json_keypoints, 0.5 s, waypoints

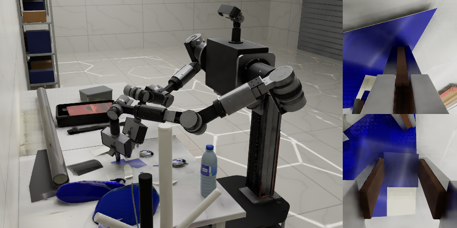R 572 28 32, 34 7 -94, 21 -98 0, 28. L 620 37 16, -11 -36 -93, 61 -76 23, 0. Camera 946 1676 849, -32 -88 -34, -94 34 0
{"right": {"points": [531.0, 19.9, 144.7, 566.6, 51.8, 32.1, 576.7, 4.9, 32.2]}, "left": {"points": [632.7, 80.5, 127.3, 626.0, 29.7, 18.4, 613.8, 44.9, 13.9]}}

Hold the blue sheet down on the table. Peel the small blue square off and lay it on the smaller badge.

{"right": {"points": [471.9, 6.9, 164.4, 508.0, 37.2, 51.9, 517.5, -6.2, 52.0]}, "left": {"points": [629.7, 90.0, 151.4, 623.4, 41.6, 41.4, 611.4, 56.9, 37.1]}}
